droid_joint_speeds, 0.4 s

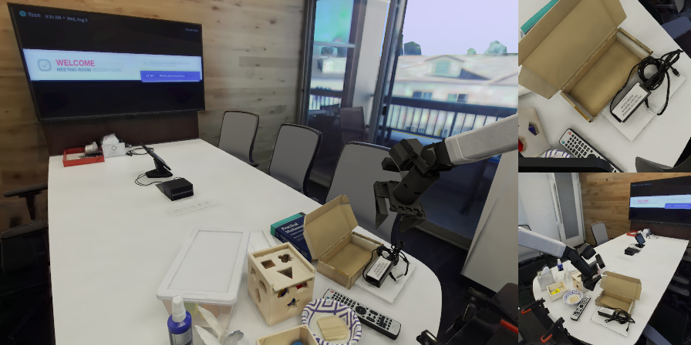R joints -15 109 75 -26 5 22, 419 -110 247, 48 -21 -85, -59 -80 -13, 66. Camera 88 558 640, 77 -53 -35, -56 -83 2

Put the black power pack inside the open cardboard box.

[-0.09, 0.46, 0.38, -0.18, 0.08, 0.35, 0.11]
